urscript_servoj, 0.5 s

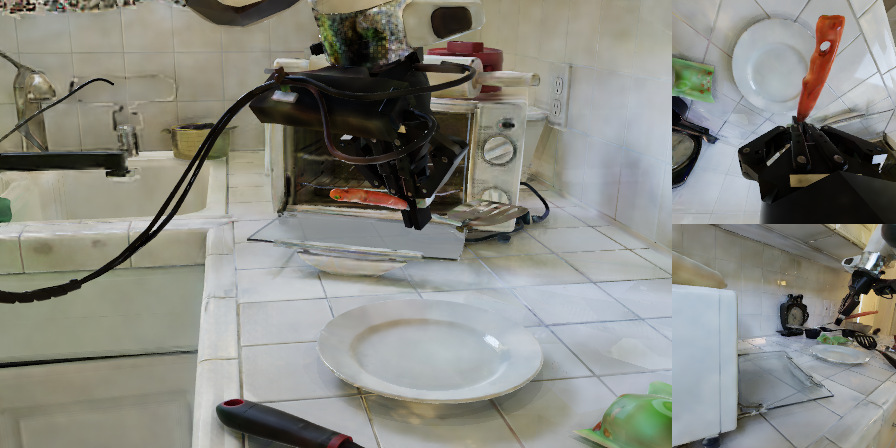R joints -18 -11 6 -135 21 142 -47, 549 -81 139, 36 13 -93, -37 93 -1, 6. Camera 172 -631 330, 45 85 -29, 88 -47 0
servoj([-0.3088, -0.1927, 0.1015, -2.3551, 0.3653, 2.4796, -0.8246])
rq_move(238)

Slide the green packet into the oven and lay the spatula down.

servoj([-0.3271, -0.0576, 0.0001, -2.3012, 0.6023, 2.6276, -1.0699])
rq_move(255)
